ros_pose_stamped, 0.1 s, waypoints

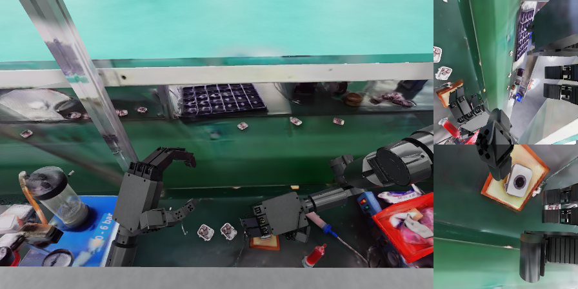R 317 -155 71, 25 5 -97, -21 -97 -10, 64, tips -59 -55 143, -76 -128 142, -53 -148 141, -6 -90 64. L 317 77 321, 29 -77 -57, 94 13 30, 74, tips -58 70 137, -72 151 129, -50 177 130, -11 105 32. Base. Camera 59 2 755, 66 1 -75, 0 -100 0
right_pose: {position: {x: 0.3165, y: -0.1549, z: 0.0708}, orientation: {x: -0.985, y: 0.111, z: -0.123, w: 0.038}}
right_gripper: {position: 0.0638}
right_thumb: {thumb_x: -0.0592, thumb_y: -0.0553, thumb_z: 0.1434}
right_index: {index_x: -0.0759, index_y: -0.1279, index_z: 0.1420}
right_middle: {middle_x: -0.0526, middle_y: -0.1477, middle_z: 0.1406}
right_ring: {ring_x: -0.0056, ring_y: -0.0902, ring_z: 0.0642}
left_pose: {position: {x: 0.3171, y: 0.0769, z: 0.3206}, orientation: {x: 0.631, y: 0.620, z: -0.189, w: 0.426}}
left_gripper: {position: 0.0737}
left_thumb: {thumb_x: -0.0579, thumb_y: 0.0704, thumb_z: 0.1371}
left_index: {index_x: -0.0720, index_y: 0.1514, index_z: 0.1290}
left_middle: {middle_x: -0.0499, middle_y: 0.1774, middle_z: 0.1299}
left_ring: {ring_x: -0.0111, ring_y: 0.1047, ring_z: 0.0321}
base: {forward: 0.0000, left: 0.0000, turn_left: 0.000}

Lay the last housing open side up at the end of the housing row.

right_pose: {position: {x: 0.3145, y: -0.1529, z: 0.0648}, orientation: {x: -0.986, y: 0.111, z: -0.121, w: 0.039}}
right_gripper: {position: 0.0674}
right_thumb: {thumb_x: -0.0591, thumb_y: -0.0555, thumb_z: 0.1433}
right_middle: {middle_x: -0.0519, middle_y: -0.1464, middle_z: 0.1402}
right_ring: {ring_x: -0.0057, ring_y: -0.0900, ring_z: 0.0638}
left_pose: {position: {x: 0.3170, y: 0.0760, z: 0.3207}, orientation: {x: 0.630, y: 0.621, z: -0.190, w: 0.426}}
left_gripper: {position: 0.0763}
left_thumb: {thumb_x: -0.0577, thumb_y: 0.0711, thumb_z: 0.1366}
left_index: {index_x: -0.0718, index_y: 0.1511, index_z: 0.1289}
left_middle: {middle_x: -0.0497, middle_y: 0.1770, middle_z: 0.1299}
left_ring: {ring_x: -0.0111, ring_y: 0.1047, ring_z: 0.0322}
base: {forward: 0.0001, left: -0.0001, turn_left: 0.000}
